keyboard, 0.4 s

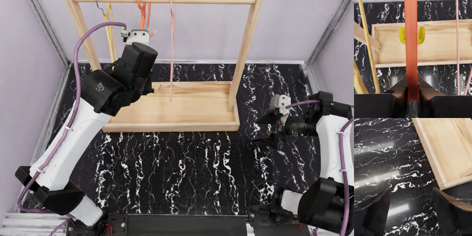R 246 741 414, -88 38 28, 29 -4 96, 64. L -106 585 492, 2 54 84, 100 1 -3, 8. Camera 960, -1 85 53, 100 1 0

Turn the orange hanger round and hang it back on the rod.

L> a2 f6 s2 j1 x8
